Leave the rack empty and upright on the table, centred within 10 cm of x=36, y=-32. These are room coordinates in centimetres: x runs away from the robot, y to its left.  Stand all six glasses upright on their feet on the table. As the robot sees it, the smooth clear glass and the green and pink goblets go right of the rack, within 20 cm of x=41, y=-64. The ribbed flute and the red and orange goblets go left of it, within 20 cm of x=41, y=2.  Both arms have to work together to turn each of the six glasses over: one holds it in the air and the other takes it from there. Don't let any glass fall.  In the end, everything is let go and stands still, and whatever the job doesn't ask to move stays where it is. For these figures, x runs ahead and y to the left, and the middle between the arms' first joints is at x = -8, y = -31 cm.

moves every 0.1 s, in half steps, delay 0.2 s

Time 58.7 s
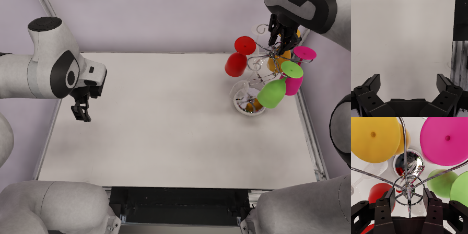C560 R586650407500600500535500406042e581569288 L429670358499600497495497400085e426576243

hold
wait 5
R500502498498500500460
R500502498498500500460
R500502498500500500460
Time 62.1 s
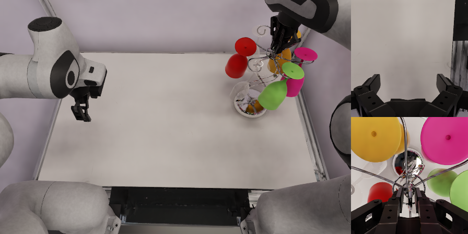C560 R586648406500600498535498406017e581569288 L429670358499600497495497400085e426576243

R501476508
R500494502
R500506500
R500512498
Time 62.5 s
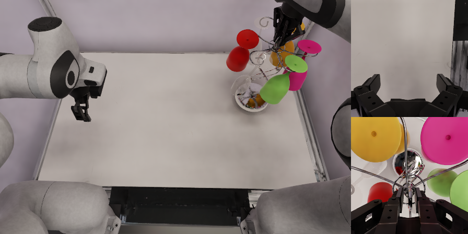C560 R586642407500600501535500406017e581569287 L429670358499600497495497400085e426576243

R500512500
R500510502
R498508502
R498506504
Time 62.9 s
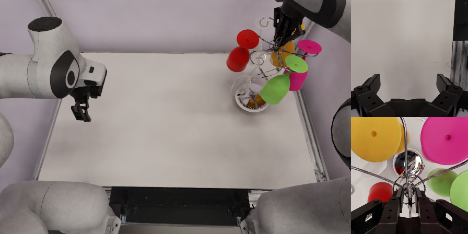C560 R586642407500600500535500406017e581569287 L429670358499600497495497400085e426576243

R499504506
R501502506
R501502506
R501502506
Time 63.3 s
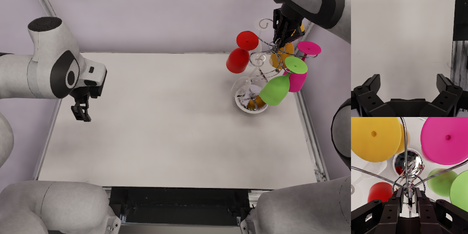C560 R586643406500600499535499406017e581569287 L429670358499600497495497400085e426576243

R496502504 L501498512500498498500
R492502501500498500490 L500496524500494498500
R484500495500496500490 L501492554497488494500
R475500492500492500490 L501490580495482490500
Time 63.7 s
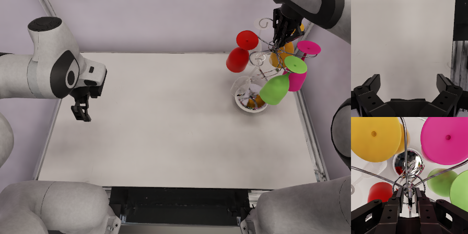C560 R586643407500600500535500406017e581569287 L429670359499600498495498400085e426576244

R473500490500492500490 L502496586493480491500
R467498487500490500490 L501500598491476489500
R462498483500488502490 L504502604489472487500
R456496480500488502490 L504500610489470485500
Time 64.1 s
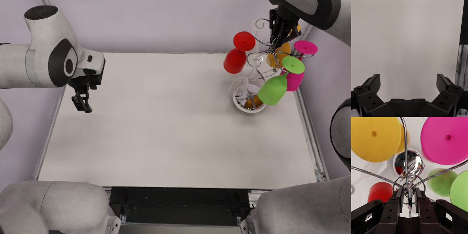C560 R583643407501600500538500408017e581569287 L430666366502600499501499400085e426573251

R464494481500490502490 L502502584491478489500
R449492473500486502490 L502500586489472485500
R433492466502482502490 L504498588488464481500
R441490465502484502490 L502496570490468483500
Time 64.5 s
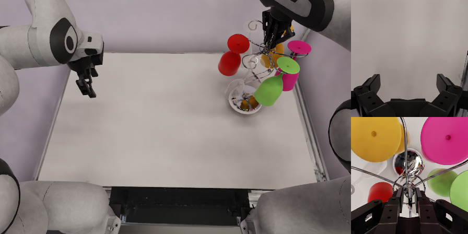C560 R578644406501600499544499410017e580569287 L430666380508600497512496401085e426569266

R428490458502480502490 L502496564488466483500
R422488455502478502490 L503498560486462481500
R436488458502482504490 L506498548488466483500
R430490456502480504490 L504500546488464481500
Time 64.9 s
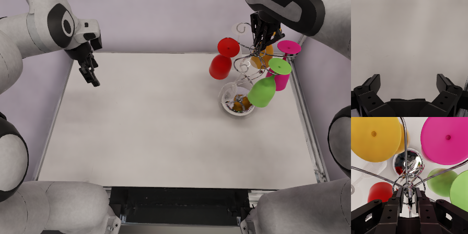C560 R568644404501600499552499415017e579569285 L430665390517599497527492404085e426568276

R424490455502476504490 L506500544486462479500
R436490460500480504490 L505500534488468483500
R428490458500480504490 L503500536488466481500
R422490455500478504490 L505500538488460479500
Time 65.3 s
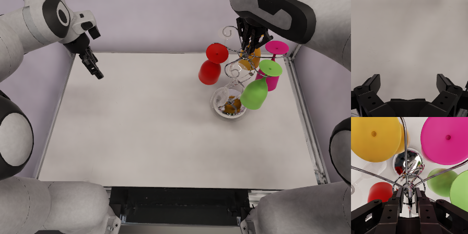C560 R558644400502600499561498421017e578568283 L431664396526597497542486411085e425568283

R434490460501482506490 L505500530488466483500
R428490456501480506490 L505500532488464481500
R422490455501478506490 L507500533488462479500
R436490460501482506490 L507500530488468481500
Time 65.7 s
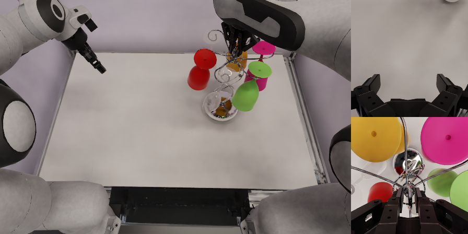C560 R547644397503600500570498428017e577568282 L432663400534594499556479420085e425568286

R428490456501480506490 L503502534488466481500
R422490455501478506490 L505502538488462479500
R436490460501480506490 L505502532488468483500
R428488458501480506490 L503502536490464481500
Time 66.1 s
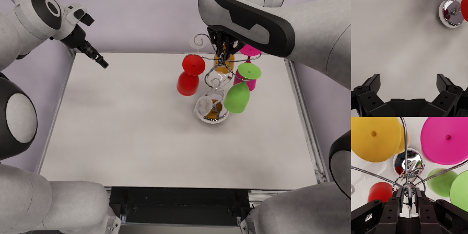C560 R537644394503600500577498437017e576568281 L433662404542591503566471431085e424569289

R422488457499478506490 L504500540490460479500
R436488462499482506490 L503502536492466483500
R428488462499480506490 L501502538490464483500
R422488463499478506490 L502502542490460479500
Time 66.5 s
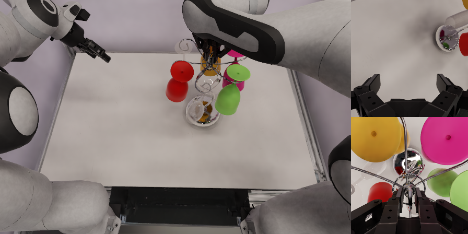C560 R526644389503600500584498446017e575568281 L434662408550587507574462444085e424569291

R437488472499482506490 L501502536490466483500
R433488472499482506490 L499504538490464481500
R431488474497482506490 L502502540488460479500
R436496480497484506490 L502500540484454475500
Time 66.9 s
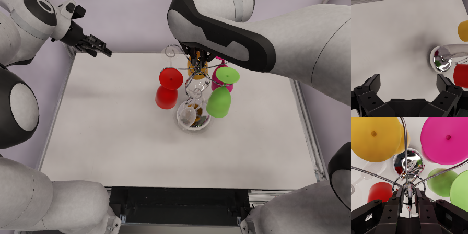C560 R517644385503600501589498455017e574568280 L434661412555582513579454459085e424569293

R440504481497486506490 L501500538482452474500
R455514490497490506490 L501500532477454472500
R467520495496494504490 L503498528475456470500
R480522500496498504490 L502498520473458468500
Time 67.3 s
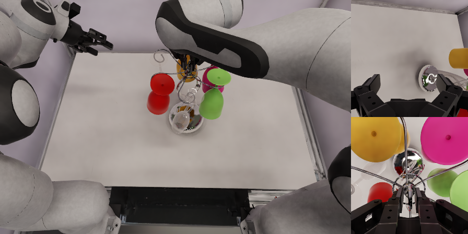C560 R509645381502600502593499463017e573568280 L435660416561577520579442480085e423570294

R488522499496500504490 L503496514471460467500
R492522497 L504494504467464465500
R493520495 L504492498464466463500
R493516493 L503490490462470461500
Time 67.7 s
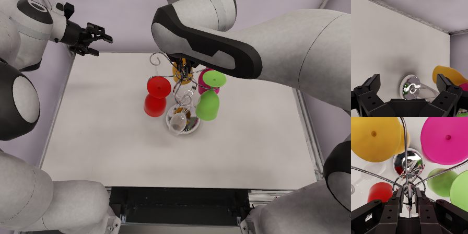C560 R507648382502600501594499465017e572569282 L436659418567570524572430504085e423570295

R493512493 L503490486462472461500
R495512492 L502490480460476459500
R495512492 L504490476460478459500
R495512492 L505490471460480459500
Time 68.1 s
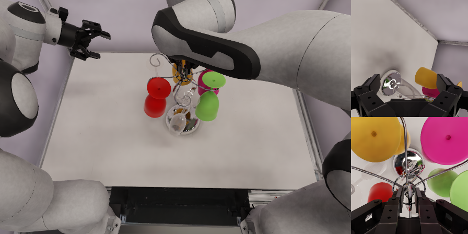C560 R507649382502600502594499465017e572569282 L436656416575562523556422527085e422570296

R495512492 L505488469460482459500
R495512490 L505488467458482458500
R495512490 L505488465458482458500
R495512490 L505488465458482458500
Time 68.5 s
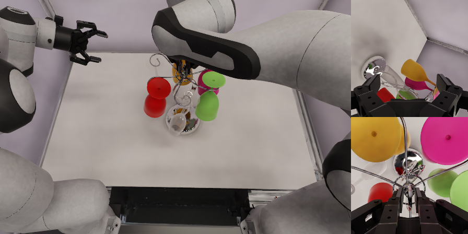C560 R506649382501600502594499465017e572569282 L437654412584551520537420547085e421570296

R497512490 L505490465458484458500
R497510490 L505488465458484458500
R499510490 L505488465458482458500
R499510490 L503486466460482457500
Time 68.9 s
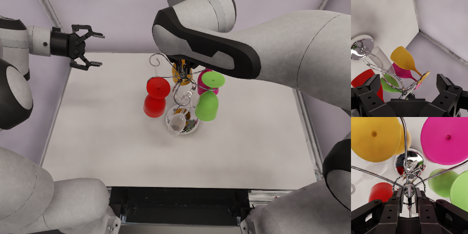C560 R506649382500600502594500465017e572569282 L438651406591538518518426565085e419570297

R499510490 L503486466460482457500
R499510490 L503484464460482457500
R499510490 L502482462458482458500
R499510490 L504480461458482458500
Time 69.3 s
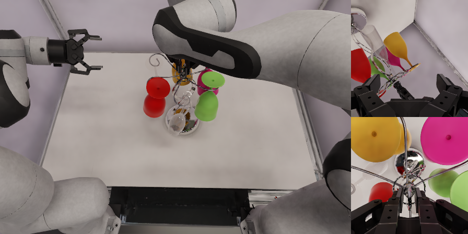C560 R506649382500600501594501465017e572569282 L438649401595523519499439579085e418570296

R499510490 L504478461462482459500
R499510490 L505480467471486469500
R499510490 L503478470475488472500
R501510492 L503476472478488476500
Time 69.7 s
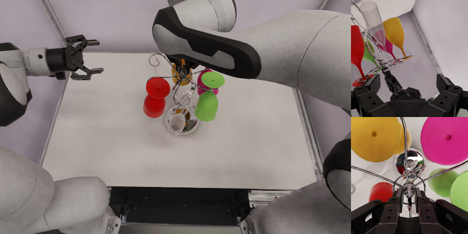C560 R506649382500600501594501465017e572569282 L439648397597509523483458589085e417570296

R501510492 L504474474478488476500
R501510492 L504474474480488476500
R501510492 L502474474482488478500
R501510492 L502476474482490478500
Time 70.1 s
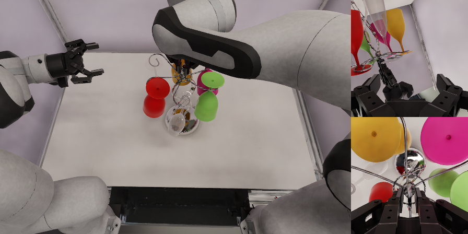C560 R506649382500600501594501465017e572569282 L439647395596502527475470592085e417570294

R501510492 L500480478486492483500
R501510492 L500482482491494487500
R501510492 L501484488495494490500
R501510492 L501484490497496492500
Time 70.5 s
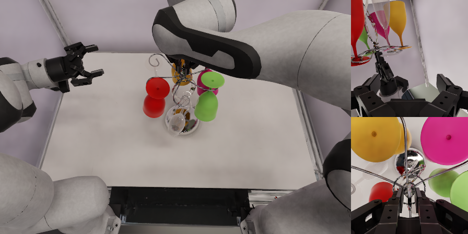C560 R506649382500600501594501465017e572569282 L439646392595497530470479593085e418570292

R501510492 L501484492497496494500
R501510492 L499484492497496494500
R501512492 L499486492498496496500
R501512492 L499490492
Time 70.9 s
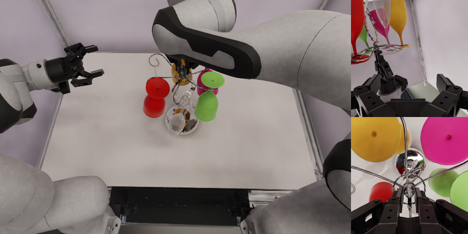C560 R506649382500600501594501465017e572569282 L439645392595496531469480593085e418570291

R501512492 L500494496
R501510492
R501512492
R501512492 L500504504
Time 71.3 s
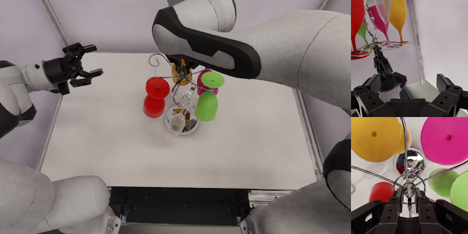C560 R506649382500600501594501465017e572569282 L439643390595494532467481593085e418569289

R501512492 L500506504
R501512492 L500506504
R501512492 L500506504
R501512492 L500506504
R501512492 L500506504
R501512492 L500504504
R501512492 L500504504
R501512492 L502504502
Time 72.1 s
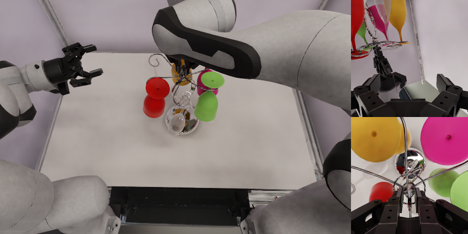C560 R506649382500600501594501465017e572569282 L439643390594495533467481593085e418569288

R503512492 L502502502
R503512492
R503512492
R503512492
R501512492
R501512492498500498540
R503512492498500498540
R503512492498500498540
R506508497498500498540
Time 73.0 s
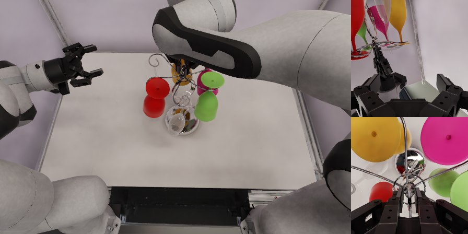C560 R505649382499600501594501465022e572569282 L439643391594495532467481593085e418569288

R507498505500500498540
R507492511502500500534
R507490511502500500521
R505492510502500500509
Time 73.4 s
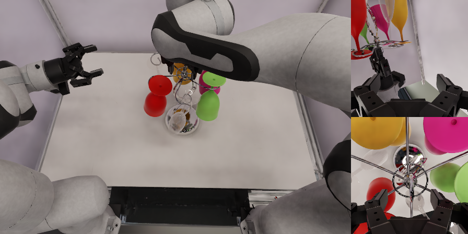C560 R505652380500600499594500465070e572569282 L439644391594495532467482593085e418569288

R505492508
R505492506
R504494504
R504498502
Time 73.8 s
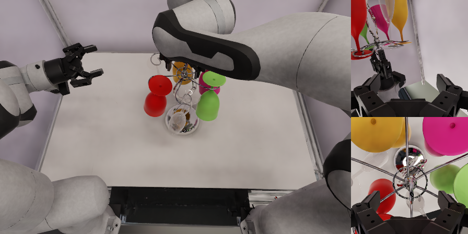C560 R506651381499600500594501465085e572569282 L439644391594495532467482593085e418569289

hold
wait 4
R502488498
R502474498
R500446500
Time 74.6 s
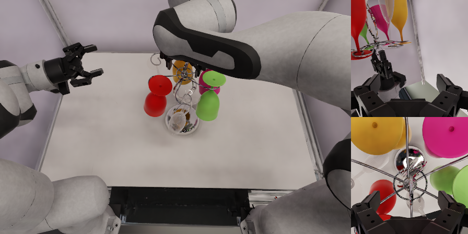C560 R506650381499600500594501465085e572569282 L439644391594495532467482593085e418569289

R500422500
R493416495504488500500
R489420489506478499500
R482450482508464501500
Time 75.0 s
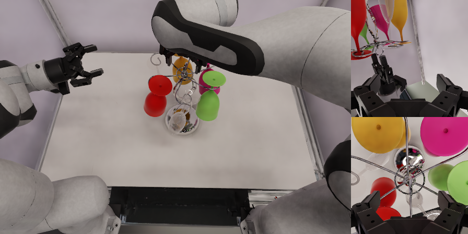C560 R506644381500600499594500466085e573569281 L439644391594495532467482593085e418569289

R478476476510456501500
R475496472510452501500
R473506468512450501500
R471510469514450503500
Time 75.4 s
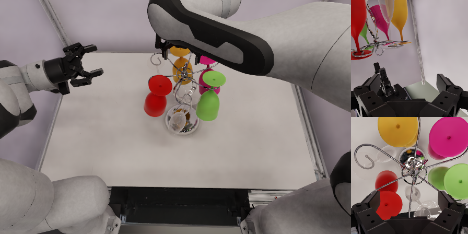C560 R503635379498600503599502483085e574568278 L439644391594495532467482593085e418569289

R473510466514450503500
R475510466514450505500
R475508466514450505500
R475508466514450505500
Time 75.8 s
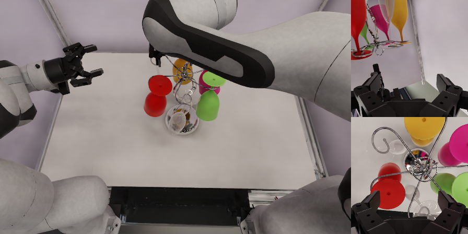C560 R499635375497600507599503510085e575568275 L439644391594495532467482593085e418569289

R473506464515450507500
R473506464513450507500
R472506462513450507500
R472506462511450509500
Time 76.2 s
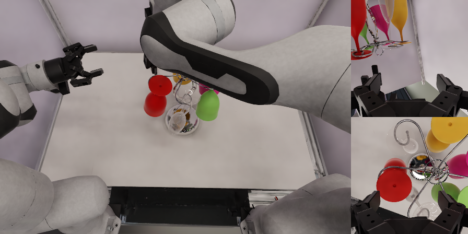C560 R495636371494599512593502536085e576568271 L439644391594495532467482593085e418569289

R470506463511450509500
R473514466509456509500
R475522472505464510500
R480526478503472510500
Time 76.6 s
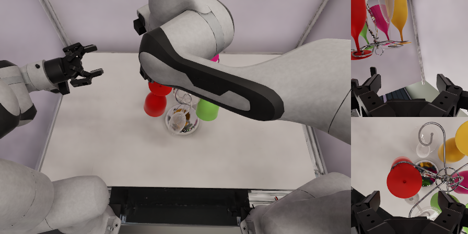C560 R491636367490598516580499560085e578568268 L439644391594495532467482593085e418569289

R484522483501480510500
R489520489501488508500
R491518491499494508500
R489520493499498508500
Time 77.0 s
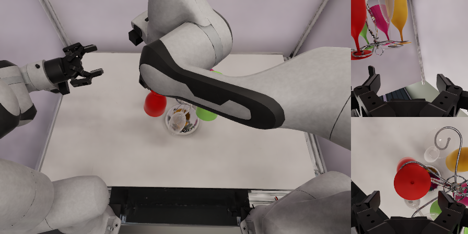C560 R489639365487598517570497571085e579568267 L439644391594495532467482593085e418569289

R489522495499500508500
R489520495499500508500
R489516495499500508500
R489510493499500508500
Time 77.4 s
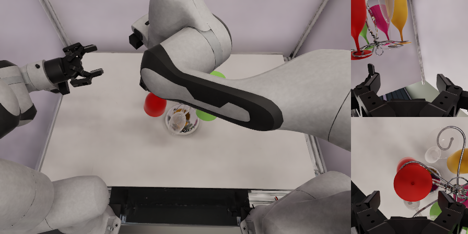C560 R489641365486598517569497572085e579568267 L439644391594495532467482593085e418569289

R487508493497500508500
R489506493497500508500
R489506493497500508500
R491506495499500506500
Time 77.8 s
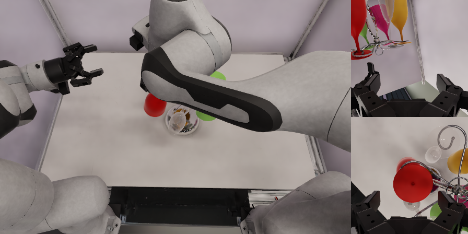C560 R489642365486597517569497572085e579568267 L439644391595495532467482593085e418569289

R496504496
hold
hold
hold
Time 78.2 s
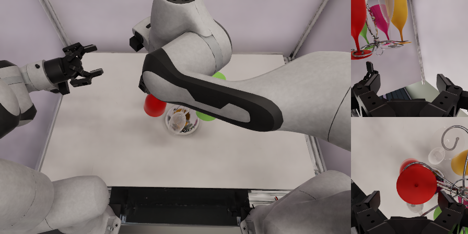C560 R487643364483597517569500572085e580568267 L439644391594495532467482593085e418569289

hold
R502490502
R504484504
R507484509498500502500
R509488515496500502500
R512490517
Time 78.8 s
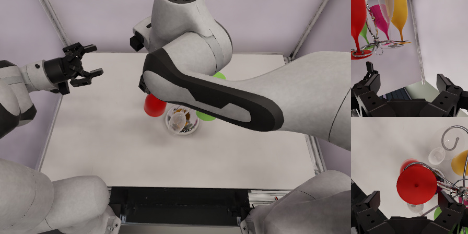C560 R487643365482597517569500572085e580568267 L439644391594495532467482593085e418569289

R509494515494500501500
R505500512
R503506510
R501508508
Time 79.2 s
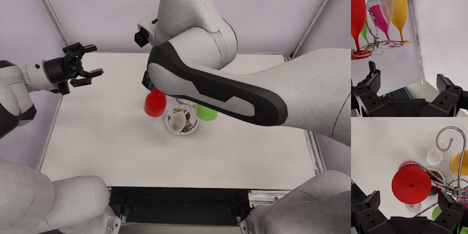C560 R489642367480597516569502572085e581568268 L439644391594495532467482593085e418569289

R499508506
R498510504
R498510504
R496508504
R496508504
R497508506
R497508506
R497506506
R497502506
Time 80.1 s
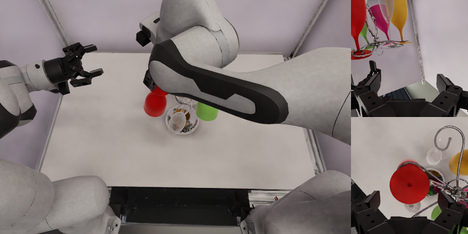C560 R490642367480597515569503572085e581568268 L439644391594495532467481593085e418569289

R497498506
R496494504
R498494504
R500496502
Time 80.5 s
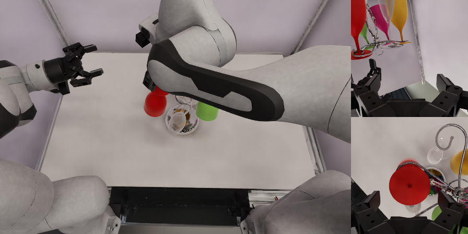C560 R490644367481597514569503572085e580568269 L439644391594495532467481593085e418569289

hold
hold
hold
hold
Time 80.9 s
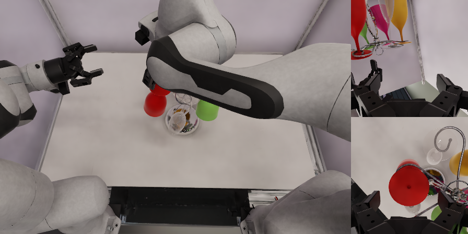C560 R489643368481597513569503572085e580568270 L439644391594495532467481593085e418569289

R500510500
R498520500
R496532502
R494540505500502502500
R495534507
R495532507
